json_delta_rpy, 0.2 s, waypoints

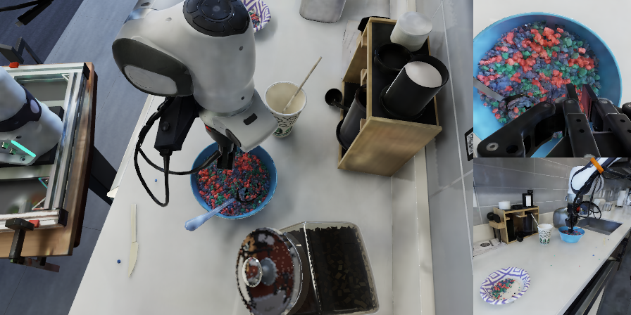R 510 -179 79, 1 0 -100, 16 99 0, 13. Camera 512 -469 651, 2 45 -90, 100 -7 -1

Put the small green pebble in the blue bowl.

{"arm": {"position": {"x": -6.4, "y": 55.0, "z": 22.7}, "rotation": {"roll": 0.1, "pitch": 0.7, "yaw": -0.8}, "grip": 0.34}}
